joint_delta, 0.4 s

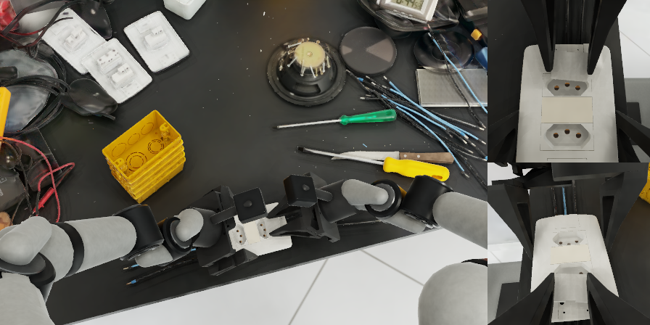R joints -19 57 -54 -93 22 -16 -44, 362 -88 49, 5 86 -51, 100 -7 -3, 28. L joints -63 15 -112 -69 52 -8 -17, 364 -36 32, 1 -64 -77, -100 -1 -1, 80. Camera 9 52 1136, 40 -10 -91, -24 -97 0

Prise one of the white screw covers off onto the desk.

R414440519542442605442490 L500500500500500500500488
